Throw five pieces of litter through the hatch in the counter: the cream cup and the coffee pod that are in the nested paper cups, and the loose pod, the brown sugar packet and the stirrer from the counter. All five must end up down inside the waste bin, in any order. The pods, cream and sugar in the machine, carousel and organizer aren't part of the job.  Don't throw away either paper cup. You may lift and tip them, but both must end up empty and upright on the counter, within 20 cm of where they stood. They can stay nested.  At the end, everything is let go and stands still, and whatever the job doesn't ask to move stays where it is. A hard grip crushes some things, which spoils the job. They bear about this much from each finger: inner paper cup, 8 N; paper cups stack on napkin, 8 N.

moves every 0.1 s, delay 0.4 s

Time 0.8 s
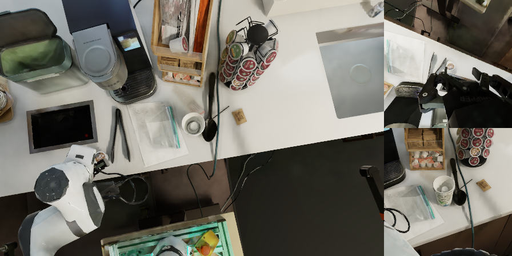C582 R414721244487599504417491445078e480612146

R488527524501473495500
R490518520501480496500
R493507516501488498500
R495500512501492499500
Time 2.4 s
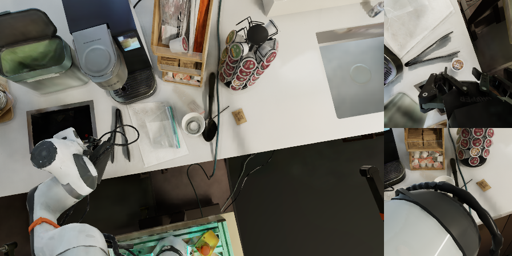C582 R409741256500600500466500406078e467614173

R502519500
R502525499
R503521498
R503519497
R503515496
R503513496
R503512496
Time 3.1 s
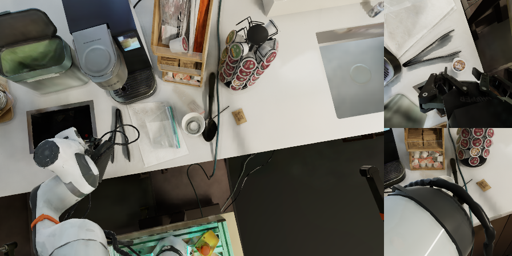C582 R409745257500600500466500406078e466615175

R504512496
R504512496
R504511496
R504509496
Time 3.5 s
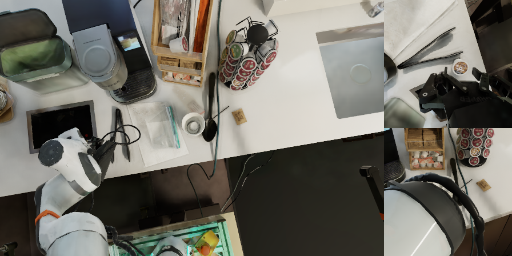C582 R409750257500600500466500406078e465616178

R503506496
R503503496
R503502495500501499460
R504501495500501499460
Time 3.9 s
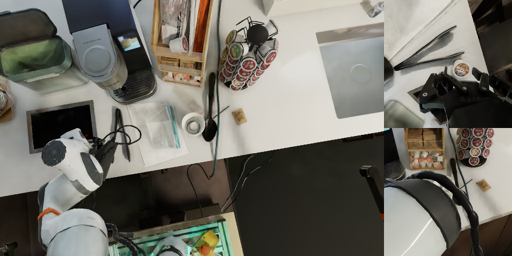C582 R409753257500600500467500406078e464617180

R503500495500501499460
R503500496500502500460
R502500496500502500460
R502499497500501500460
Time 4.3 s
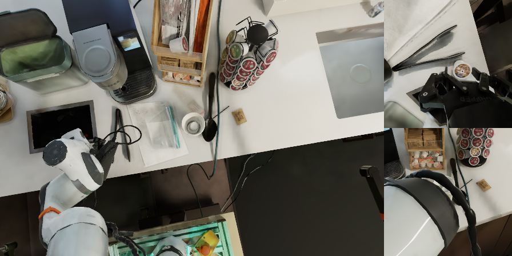C582 R409754257500600500467500406071e463617181

R502499497500501500460
R502499497500500500460
R501499497
R501499498
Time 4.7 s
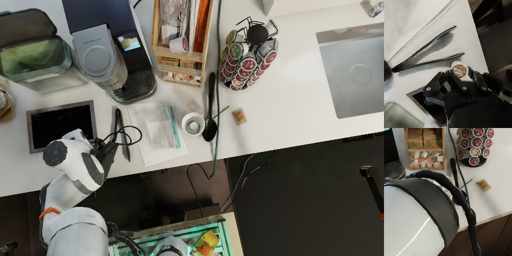C582 R409755257500600500466500406049e463617181

hold
hold
hold
hold
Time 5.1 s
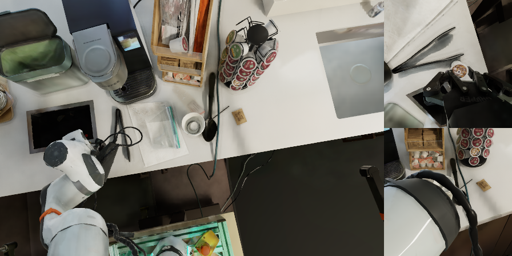C582 R410755256501600500466500406049e464617180

hold
R499499502
R499499502
R500499502
R500499502
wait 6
R498492501
R497484501
R491469505500501500490
R487457507500503500490
R471463519500508500490
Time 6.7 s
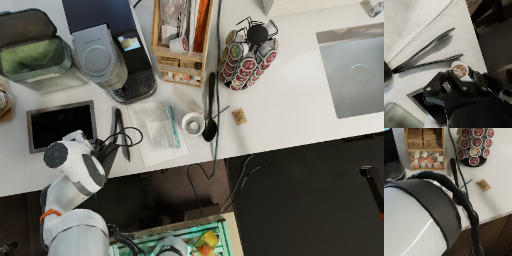C582 R410754256500600500466500406049e464617180

R457475529501514501490
R442492540502518501490
R433506549502520501490
R427516555502521500490
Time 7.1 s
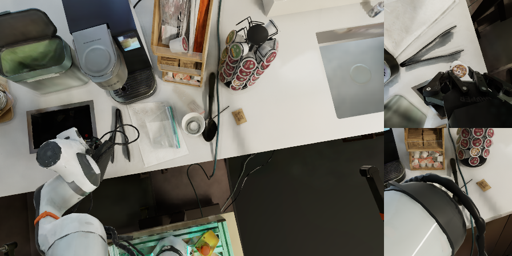C582 R407747259499600503465502406049e465616178

R424521559502522500490
R430521556502521500490
R436520553502519499490
R452517542501515498490
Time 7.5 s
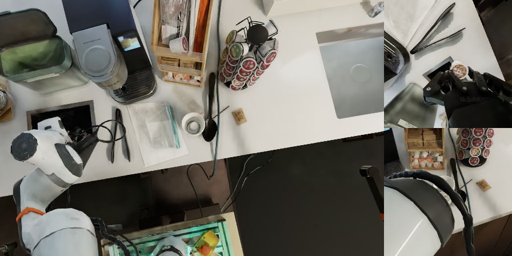C582 R393739270496600509451506413049e461618182

R465514532500511498490
R479511520500507497490
R490509512500505497490
R496508506499503496524
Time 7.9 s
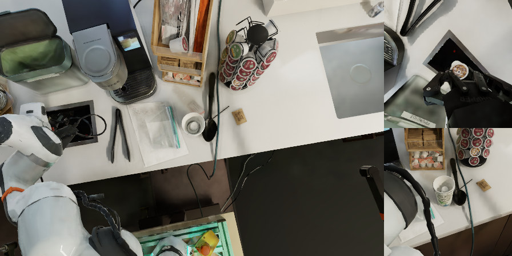C582 R374742284495599513435507424049e451627195

R498507502499502496524
R499507500499502496524
R499507499499502496519
R499507499499501497510
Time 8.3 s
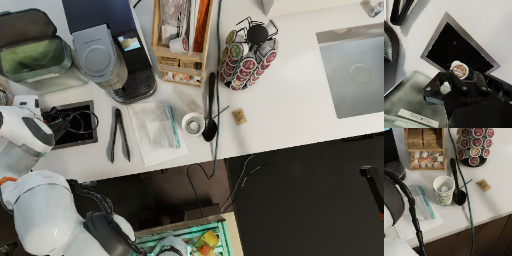C582 R367743291494599514430506429049e446633201

R499506500
R500503501
R501501502
hold
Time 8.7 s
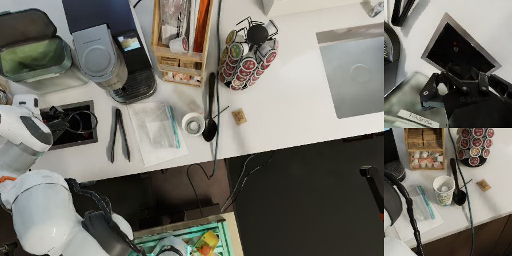C582 R367744291497599514429507430072e445634201

hold
hold
hold
hold
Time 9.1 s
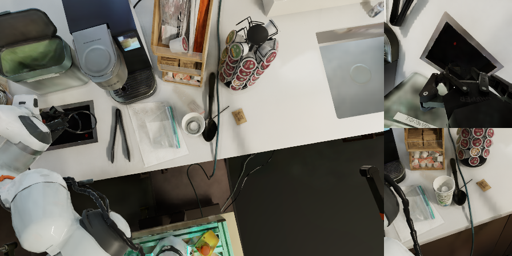C582 R367746291498599513429508430073e444635202

hold
hold
hold
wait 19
R506498499501502500500
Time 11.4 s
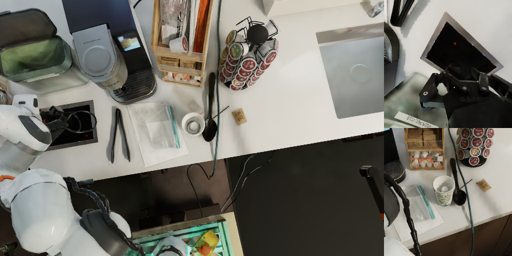C582 R367745291498599513429508430073e444635201

R513497498501503500500
R531492495502507501500
R547487493503511502500
R564482490504515503500
R576479487505517503500
R582477483505519504500
R584476480506520504500
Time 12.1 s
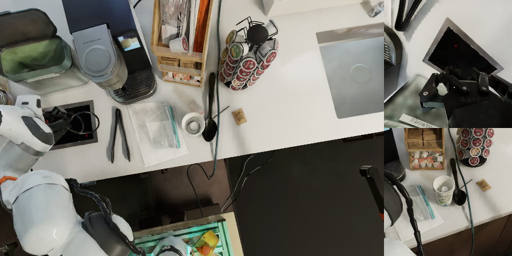C582 R371744290499599513428508431073e446633200

R584476480506520505500
R583477481506519505500
R582478484507518504500
R581479487507518504500
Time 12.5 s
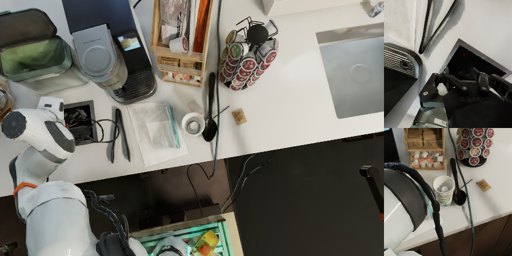C582 R393739288500599516419509443073e456623191

R581480490508518503460
R581481493508517503460
R581483497509516503460
R580484500510516503463
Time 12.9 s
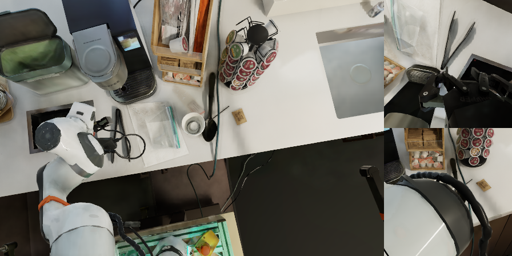C582 R418734283501598520410510458073e468616178

R580485503510515502472
R580486505510515501482
R580487507510515501490
R580487508511514501500
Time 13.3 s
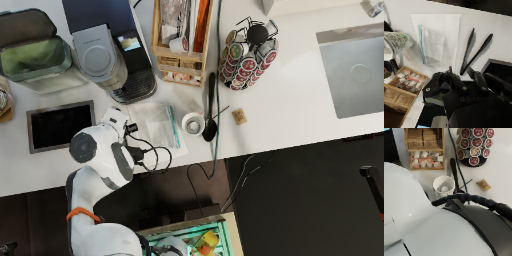C582 R444729280504597525404511473048e477612166

R573489509510513501500
R566489509509512501500
R547491509508509501500
R533492509506506501500
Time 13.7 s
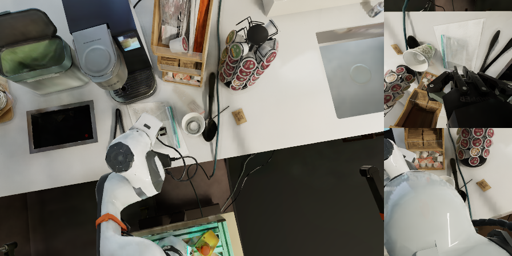C582 R469726280508595531402513487025e482612157

R518494509505504501500
R509495509504502500500
R505495509503501500500
R503495508503501500500
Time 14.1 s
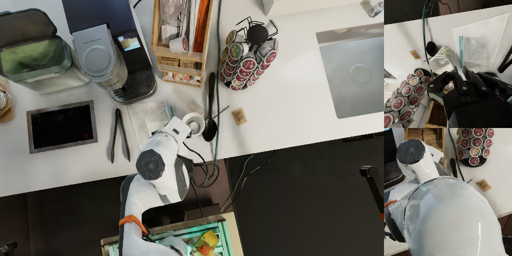C582 R488724280512592536401514499025e484612154

R503496508503502501500
R503496508503502501500
R503496507503502501500
R502498506
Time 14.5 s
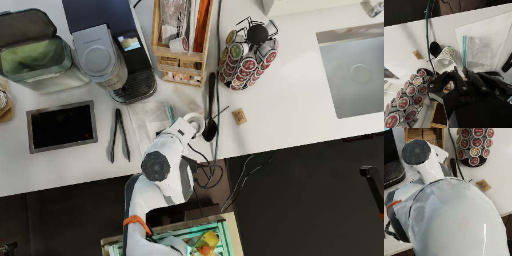C582 R491724280513592537401514500025e484612153

R501499504
R500500503
R500501502
R500501502
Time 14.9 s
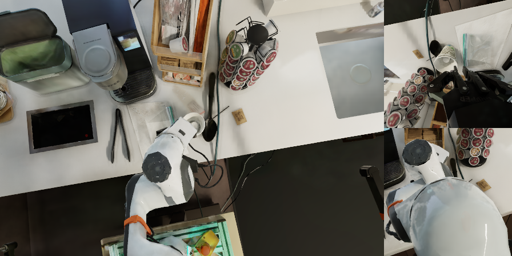C582 R492723281513591539401513502025e484612153

R500501502
R500501502
R500501502
hold
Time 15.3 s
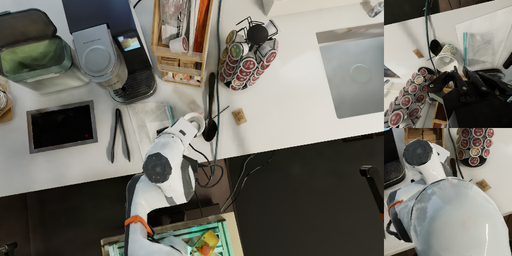C582 R492723282513591540401513502025e484612153

hold
hold
hold
hold
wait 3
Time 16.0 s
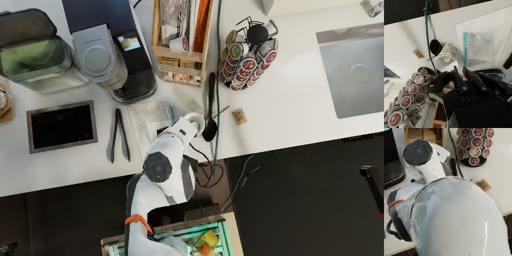C582 R492723282513591540401513503025e484612154

R500508503498500500494
R500515507496500500494
R501515507496500500495
R501517509497500500500
R501517509
R501515508
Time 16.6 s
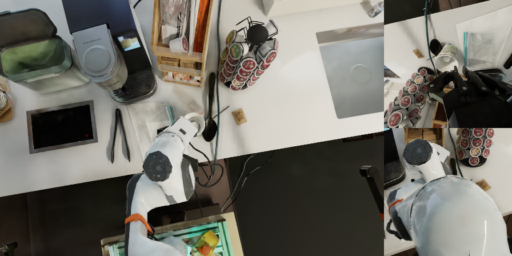C582 R492724283513591539401513502021e484612155

R500511506
R500509505
R500508505
R500508504
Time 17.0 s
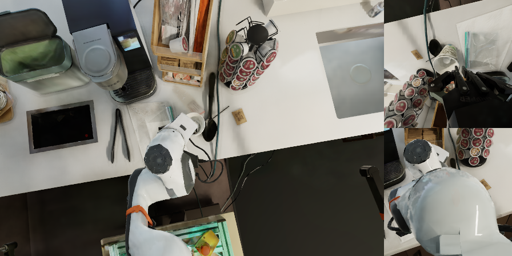C582 R493728285514592537401514502019e484612160

R501509504
R501510504
R501507504499500501494
R500504503499501501494
